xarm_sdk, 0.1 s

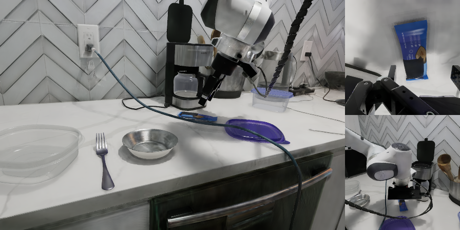R 597 -178 66, 29 22 -93, -55 83 3, 78. Camera 44 316 254, 79 -52 -31, -54 -84 5
arm.set_servo_cartesian([596.7, -177.8, 66.1, 178.3, 21.2, -147.0])
arm.set_gripper_position(764)

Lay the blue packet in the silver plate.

arm.set_servo_cartesian([612.7, -173.3, 26.9, 179.4, 21.1, -147.1])
arm.set_gripper_position(670)
